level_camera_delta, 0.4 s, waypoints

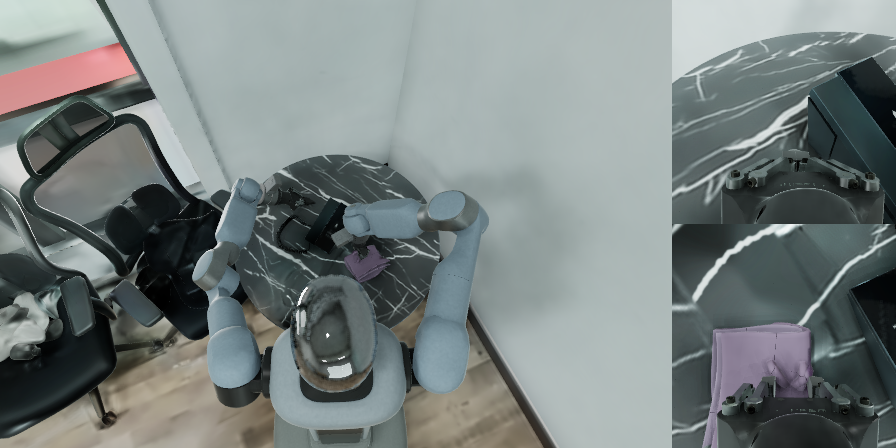R 71 1348 582, 6 100 3, -48 0 88, 33. L -105 1317 794, 73 64 23, 30 -1 -95, 0. Camera 1377, -1 88 47, 100 1 0

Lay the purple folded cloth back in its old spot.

R517428521500512500467 L500500500500502500500
